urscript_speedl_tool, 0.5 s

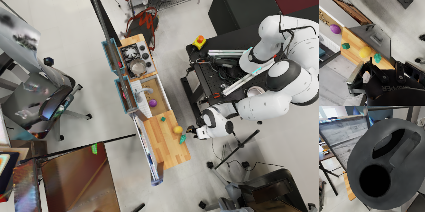R 230 1164 32, -42 90 -8, 78 32 -53, 67. Camera 1244, 0 98 20, 100 0 0

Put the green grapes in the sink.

speedl(in_tool([-0.011, 0.007, 0.017, 0.03, -0.04, -0.02]), a=5)
rq_move(62)
